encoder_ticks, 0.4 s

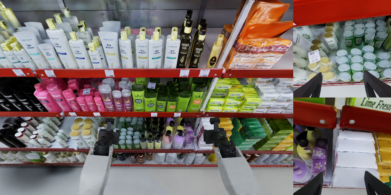R joints 7 -9 1 98 0 -37 0, 591 -279 312, 81 -6 -59, 3 -99 14, 58. L joints -7 8 0 -97 0 39 1, 584 283 296, 78 6 -63, -2 -99 -13, 58. Torso joints -345. Base. Camera 157 62 1042, 68 2 -73, 2 -100 -1
2131,1950,2055,3164,2050,1628,2051,58,1966,2141,2048,943,2048,2493,2054,58,-345,0,0,2048

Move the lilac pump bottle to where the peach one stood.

2169,1984,2076,3160,2052,1719,2028,60,1938,2147,2014,941,2053,2427,2093,60,-345,0,0,2048
